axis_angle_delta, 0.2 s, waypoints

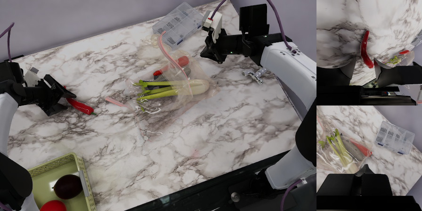R 472 -286 134, 59 56 -58, 70 -71 4, 0. L 510 235 33, 27 -41 -87, 33 -81 48, 61. Camera 143 -10 743, 31 -10 -95, -33 -94 -1

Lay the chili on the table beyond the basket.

right position: -0.7 0.7 -0.6; rotation: 0.47 0.87 0.15 3.3
left position: 0.1 -0.3 0.5; rotation: -0.80 -0.61 -0.02 0.7; gripper: 8.8
